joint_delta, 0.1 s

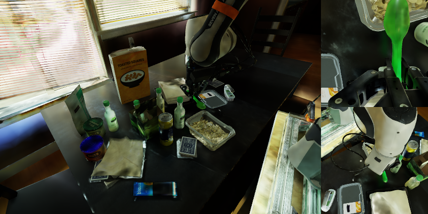R joints -10 16 0 -142 -3 156 28, 459 -81 115, -3 -1 -100, 57 82 -3, 16. Camera 197 499 544, 50 -62 -60, -80 -60 -5

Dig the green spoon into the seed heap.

R500500500503494498502484
